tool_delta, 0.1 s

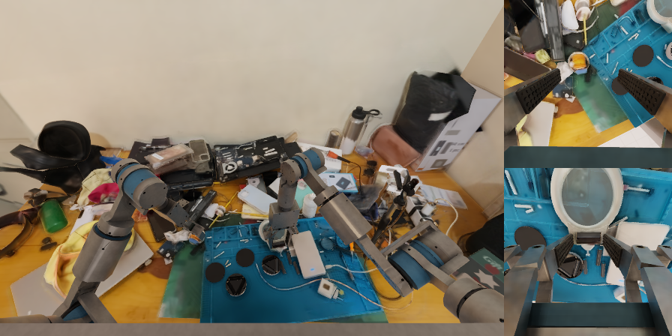R 92 725 404, 0 100 1, 98 0 20, 53. L -207 646 404, 14 97 22, 87 -1 -50, 93. Base. Camera 766, 0 67 74, 100 1 0

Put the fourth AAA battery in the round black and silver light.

R500500501500500500485 L500500500500500500500 B500500500
